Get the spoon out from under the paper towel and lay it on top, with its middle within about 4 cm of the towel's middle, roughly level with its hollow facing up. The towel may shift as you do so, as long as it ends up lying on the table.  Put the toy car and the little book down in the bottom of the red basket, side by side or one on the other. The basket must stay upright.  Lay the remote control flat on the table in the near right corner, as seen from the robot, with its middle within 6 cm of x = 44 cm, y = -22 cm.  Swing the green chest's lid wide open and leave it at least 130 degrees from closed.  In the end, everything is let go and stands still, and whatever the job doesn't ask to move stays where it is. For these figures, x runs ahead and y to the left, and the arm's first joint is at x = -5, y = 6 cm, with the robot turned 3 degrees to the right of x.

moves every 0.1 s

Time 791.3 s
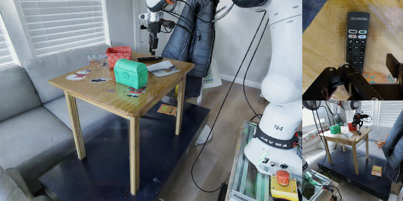C531 R501579511494600497519498402056e587500424

R495500514502504494500
R496500513502504494500
R498500511502503495500
R500500509502503496500
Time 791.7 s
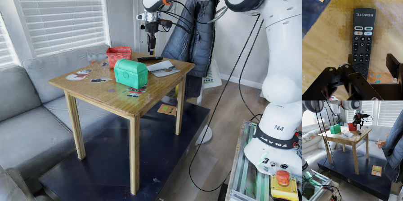C531 R499579513497600498517499402056e584504427

R502499507502502497500
R504498505502502497500
R504498504501502497500
R505498504501502497500
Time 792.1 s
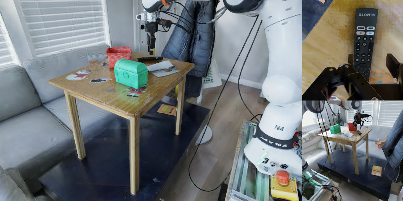C531 R500579514498600499517499401056e583504427

R503499503501502498500
R502500502
hold
hold
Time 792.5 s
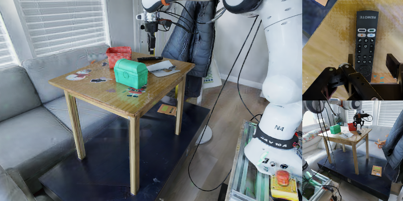C531 R500579515499600499515500401056e583505427

hold
hold
R499515502500502500500
R497530503500504499500
R497529503500503500500
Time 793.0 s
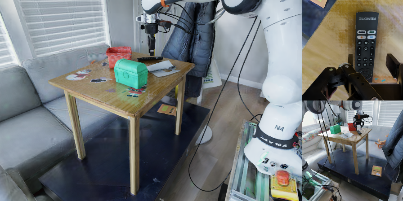C531 R500582515501600498513498401056e582506428

R496528503
R496523503
R498516502
R499512501
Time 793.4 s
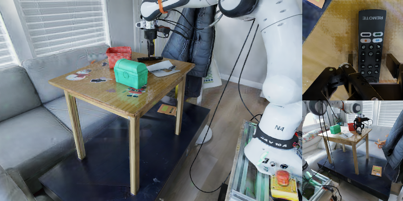C531 R500589515501600498512498401056e581508430

R499507501
R499504500
R499502500502500501460
R499502500502500501460
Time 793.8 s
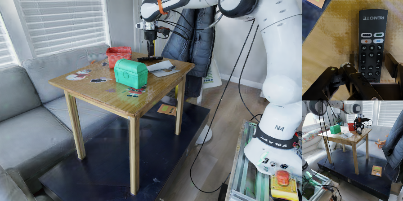C531 R499590515501600498512498401047e581508430

R500502500502500501460
R500502501502500501460
R500502500502500501463
R501502499501500501463
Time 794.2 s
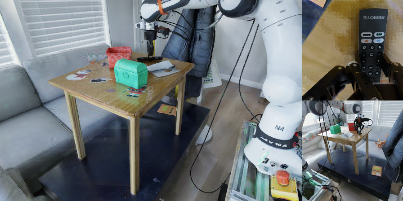C531 R499590516500600499512499401037e581508430

R502502498501500501463
R502502498
R502502498
R502502498
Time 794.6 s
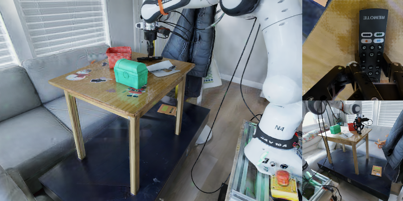C531 R499590516499600501512501401037e582507429

R502502498
R506489497498502499490
R510476496498503499490
R523469492498507499490
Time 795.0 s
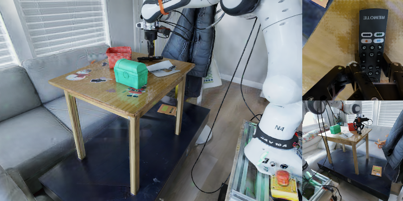C531 R500589516500600501510501401037e583506428

R534463488498510500490
R540463484498512500490
R545467480497513500490
R547471478497513500490
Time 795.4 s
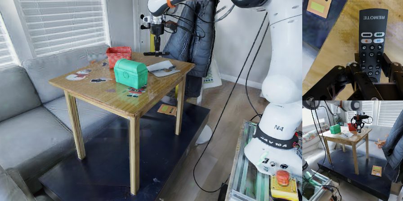C531 R511581515500600501499501400037e588499423

R544475477498513501490
R545483477498514501490
R544489478499514502490
R542493479499514502490
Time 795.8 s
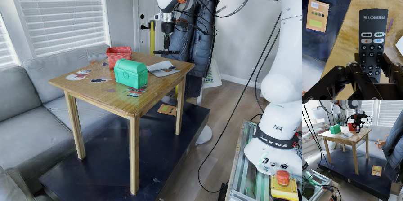C531 R525578510502600500485500401037e595491415

R540501480500514502490
R536505481500513502490
R530507483500511503490
R521504486500508503490
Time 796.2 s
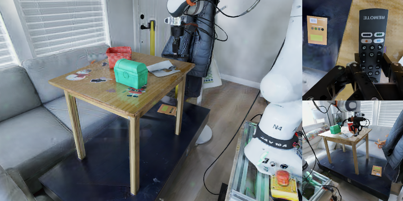C531 R538583505502600499472500404037e600487408

R511505491500507503490
R503505494500506503490
R497505497500506503490
R495504499500505502490
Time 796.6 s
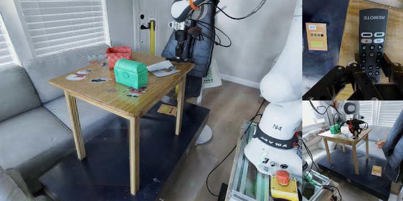C531 R542588503502600499466500406037e601486406

R494500500500504502490
R493499502501502502490
R492498503
R492501503
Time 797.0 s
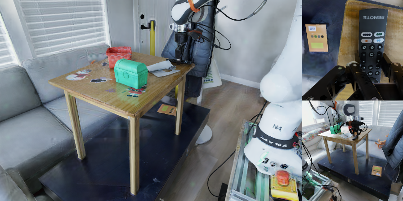C531 R542590503501600500463500407037e601485406

R492503502
R492503502
R492503502
R492503502
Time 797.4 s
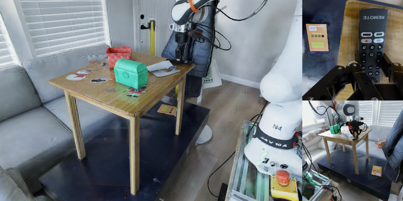C531 R542590503501600501463501407037e602485406

R492503502
R492503502
R492503502
R492503502
R492503502
R493503502
R493503502499500501515
R492503502499500501515
R492503502499500501515
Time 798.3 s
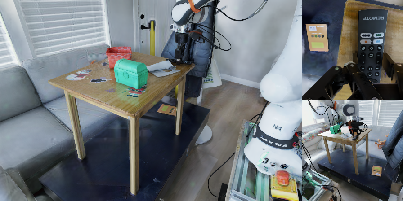C531 R542590503501600501463501407048e602485405

R492501503499500501508
R500500500500500500500
hold
hold
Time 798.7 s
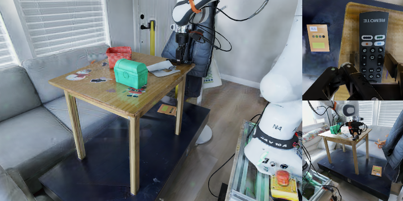C531 R543590503501600501462501407052e602485405

hold
hold
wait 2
R498483499
R496465498
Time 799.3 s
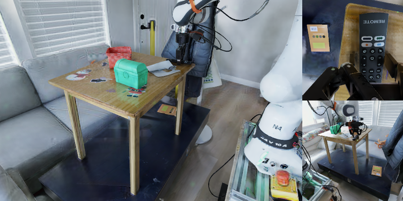C531 R543590503501600502462502407052e602485404

R487459488499501500536
R476456479499502500536
R466458471499503500532
R469468474498502500522
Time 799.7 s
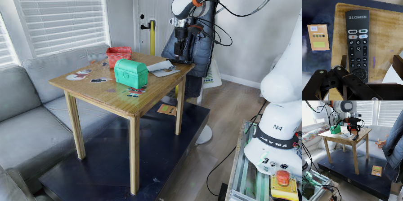C531 R539582497501600502460503408079e603483400

R467472473498502501513
R467475473498502501500
R464474469498503501500
R469476473498502501500
